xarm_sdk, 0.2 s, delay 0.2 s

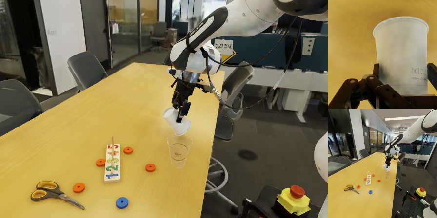R 602 -202 115, 11 20 -97, -83 56 2, 71. Camera 90 485 555, 58 -69 -43, -75 -66 3
arm.set_servo_cartesian([601.8, -202.0, 114.9, 178.9, 13.2, -124.3])
arm.set_gripper_position(681)

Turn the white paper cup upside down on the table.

arm.set_servo_cartesian([608.2, -193.7, 110.3, 180.9, 34.3, -123.5])
arm.set_gripper_position(684)
